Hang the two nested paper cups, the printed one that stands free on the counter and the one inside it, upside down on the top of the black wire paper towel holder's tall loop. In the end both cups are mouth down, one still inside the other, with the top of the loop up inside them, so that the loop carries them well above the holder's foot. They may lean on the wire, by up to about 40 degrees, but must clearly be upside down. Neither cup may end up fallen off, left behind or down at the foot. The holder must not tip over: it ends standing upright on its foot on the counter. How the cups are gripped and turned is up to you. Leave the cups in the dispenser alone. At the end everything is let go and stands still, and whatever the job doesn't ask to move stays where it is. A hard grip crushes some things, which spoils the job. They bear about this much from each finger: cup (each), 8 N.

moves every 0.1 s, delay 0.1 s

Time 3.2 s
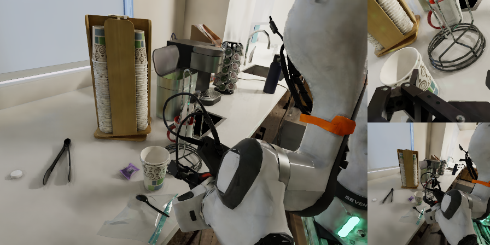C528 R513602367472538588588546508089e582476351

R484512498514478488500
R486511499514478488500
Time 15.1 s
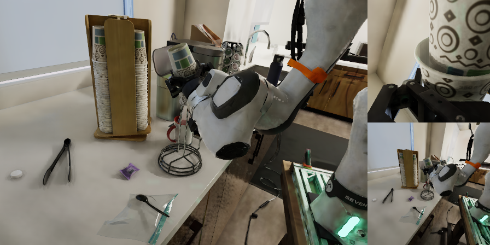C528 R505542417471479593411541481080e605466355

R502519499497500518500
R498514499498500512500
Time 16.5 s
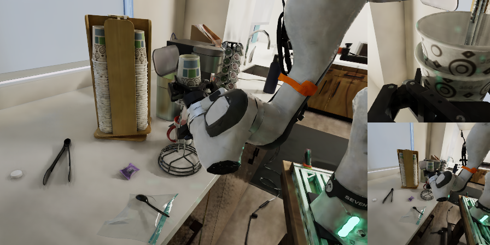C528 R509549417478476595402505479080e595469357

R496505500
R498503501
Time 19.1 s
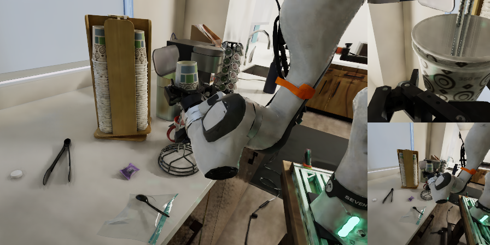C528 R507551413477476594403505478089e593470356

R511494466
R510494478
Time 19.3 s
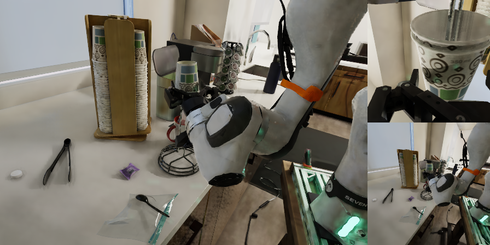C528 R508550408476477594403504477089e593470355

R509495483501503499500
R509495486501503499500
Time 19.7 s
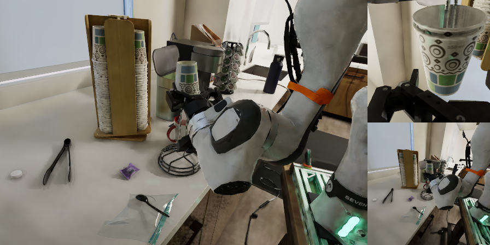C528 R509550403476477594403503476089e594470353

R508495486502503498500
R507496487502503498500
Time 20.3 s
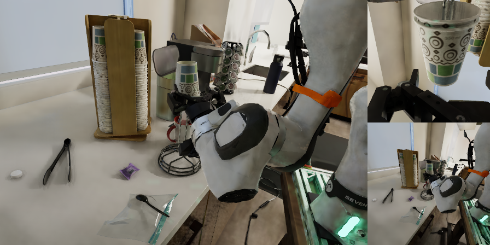C528 R510549398476477594403503476089e595469352

R505496495502504498500
R505497496501504498500
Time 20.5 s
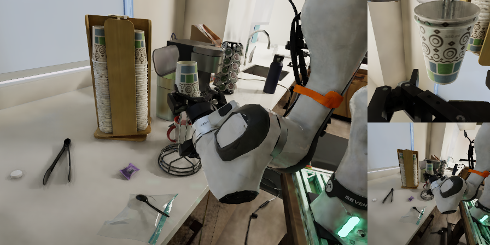C528 R511549398476477594403503476089e595469352

R504497496501503498500
R504497496501503498500
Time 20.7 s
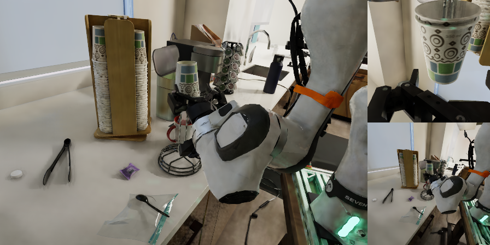C528 R511549398477477594403503477089e595469352

R503497496501503498500
R501498498
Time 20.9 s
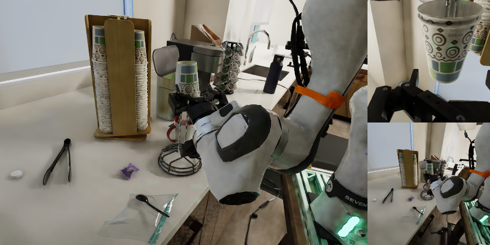C528 R512549397477477594403504477089e595469351

hold
hold
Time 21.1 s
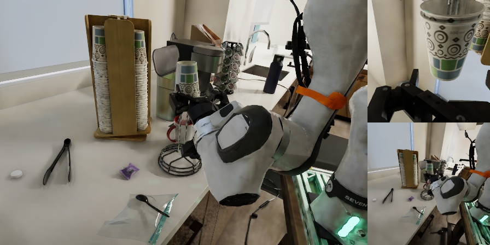C528 R512549396478476595402505479089e595469351

R499501502
R499501501
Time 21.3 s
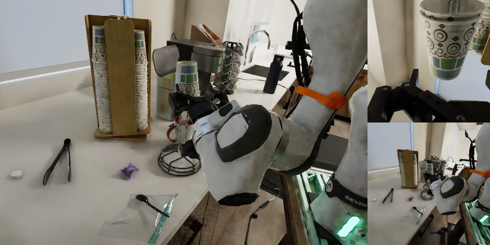C528 R512548396479476595402505479089e595469351

hold
hold
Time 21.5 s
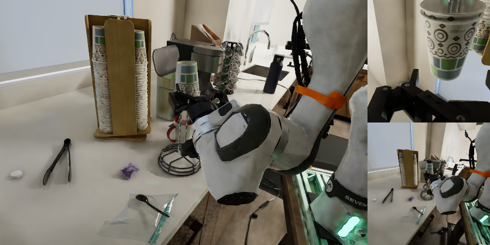C528 R512548397479476595402505480089e595469351

hold
R499502500
R499502500
R499502500
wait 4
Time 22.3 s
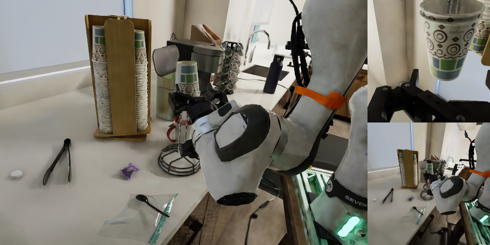C528 R512548397479476595402505480089e595470351

hold
hold
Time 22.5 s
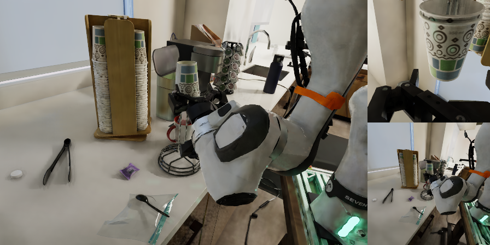C528 R512549397479476595402506480089e594470351

hold
hold
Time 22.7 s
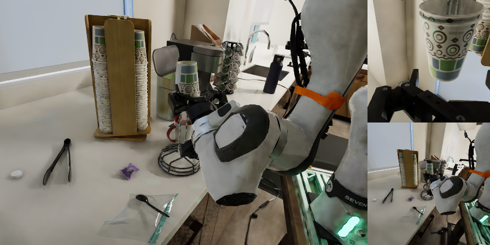C528 R512549397479476595402506480089e594470351

hold
hold
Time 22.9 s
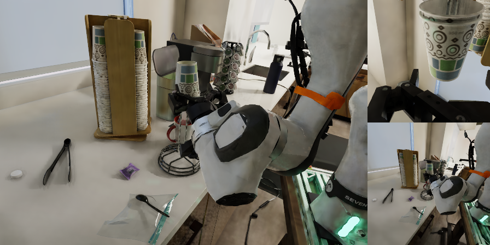C528 R512549397479476595402506480089e594470351

done
